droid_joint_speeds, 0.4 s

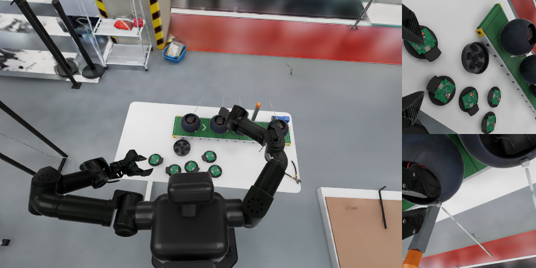R joints -88 -36 98 -81 -51 73 -8, 644 -343 161, 55 -38 -74, 61 -42 67, 17. L joints 14 108 -28 -127 64 -4 -7, 347 244 143, 41 -58 -71, -82 -58 0, 72. Camera -147 -27 1395, 48 -2 -88, -2 -100 1

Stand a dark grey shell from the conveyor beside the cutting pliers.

[0.02, 0.01, 0.01, 0.03, 0.01, -0.04, -0.01, 1.00, 0.00, 0.00, 0.00, 0.00, 0.00, 0.00, 0.00, 0.25]
